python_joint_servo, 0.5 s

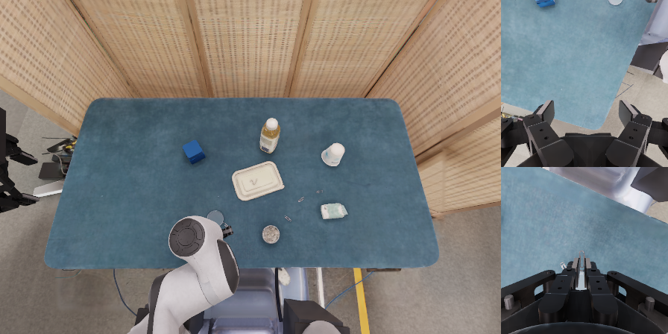R joints -59 -21 116 -145 32 151 139, 293 105 81, 6 -2 -100, -43 90 -5, 7. L joints 13 -30 10 -127 5 98 42, 354 429 429, 0 1 -100, -91 -41 -1, 76. Camera 254 -7 852, 35 2 -94, 8 -100 0
right.servo_j([-1.028, -0.359, 2.020, -2.524, 0.551, 2.630, 2.433])
right.gripper.move(0.007)
left.servo_j([0.234, -0.523, 0.182, -2.225, 0.095, 1.710, 0.738])
left.gripper.move(0.076)

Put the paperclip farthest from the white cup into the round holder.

right.servo_j([-0.421, -0.175, 1.250, -2.700, 0.350, 2.613, 1.836])
right.gripper.move(0.000)
